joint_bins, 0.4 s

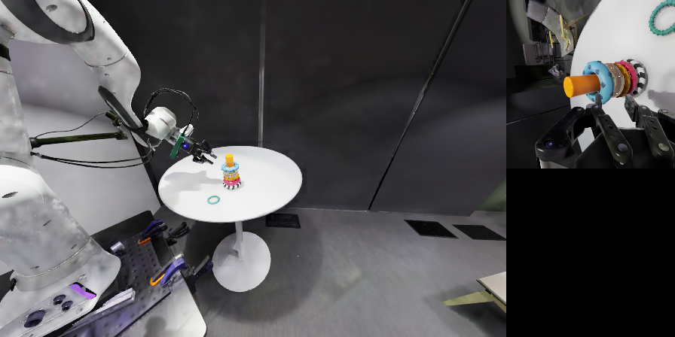R joints 13 15 24 -129 -74 115 50, 526 167 162, 52 -63 -58, -37 44 -82, 36. Camera 192 -485 498, 61 63 -49, 72 -70 -1

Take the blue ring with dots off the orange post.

126 136 118 130 116 135 132 108
